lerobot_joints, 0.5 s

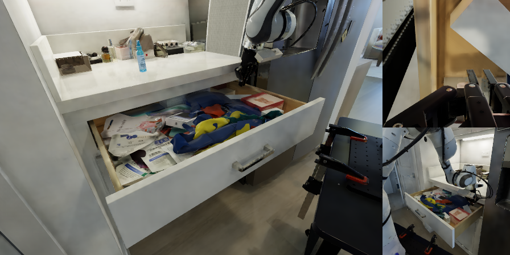R joints -18 28 -3 -121 4 162 -9, 594 -233 -88, 22 -8 -97, 29 96 -1, 11. Camera 249 602 194, 54 -67 -51, -79 -61 -5
{"j1.pos": -18.4, "j2.pos": 27.5, "j3.pos": -2.8, "j4.pos": -120.9, "j5.pos": 3.7, "j6.pos": 162.4, "j7.pos": -8.6, "grip.pos": 13}

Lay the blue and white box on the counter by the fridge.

{"j1.pos": -28.2, "j2.pos": 24.9, "j3.pos": 7.6, "j4.pos": -121.3, "j5.pos": 1.6, "j6.pos": 153.6, "j7.pos": -39.4, "grip.pos": 72}
